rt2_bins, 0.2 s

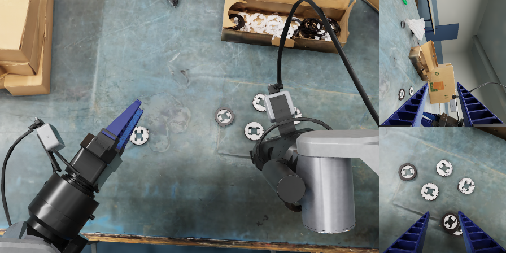R 376 -143 50, 46 7 -88, 30 -95 9, 53. L 390 115 163, 88 -48 4, -7 -5 100, 53. Camera 152 19 862, 29 1 -96, 5 -100 1

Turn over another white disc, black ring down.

0 119 115 124 123 136 158 122 128 128 128 128 128 128 123
